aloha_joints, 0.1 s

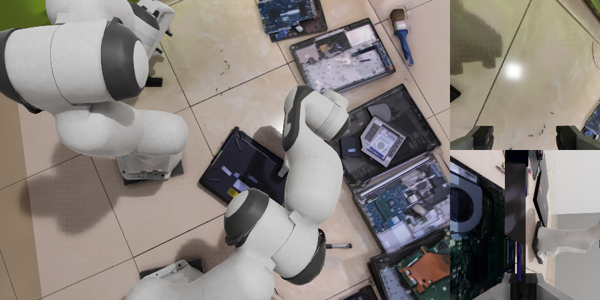R joints 28 55 15 -79 -10 64 141, 372 69 111, -69 -62 -36, -27 -24 93, 2. L joints 74 -10 5 -166 -59 151 50, 94 557 152, 45 3 -89, 71 60 38, 53. Camera 178 21 1123, 3 15 -99, 98 -22 0
[1.283, -0.167, 0.080, -2.891, -1.034, 2.635, 0.867, 0.68, 0.494, 0.964, 0.269, -1.384, -0.178, 1.116, 2.455, 0.02]

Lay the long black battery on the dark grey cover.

[1.343, -0.078, 0.114, -2.863, -0.932, 2.676, 0.731, 0.69, 0.494, 0.964, 0.269, -1.384, -0.178, 1.116, 2.455, 0.00]
